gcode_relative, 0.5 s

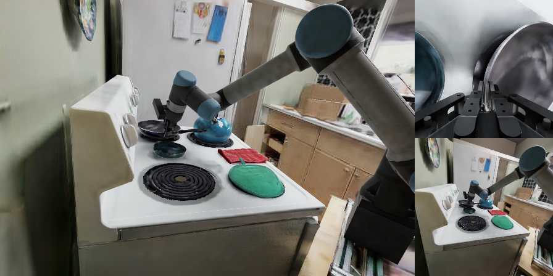R 790 245 33, 45 -17 -87, 82 -30 48, 7. Camera 134 823 323, 57 -76 -31, -76 -63 14

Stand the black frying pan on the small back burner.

G91 G1 X0.5 Y0.1 Z0.4 A0.1 B0.2 C0.1 S30.1
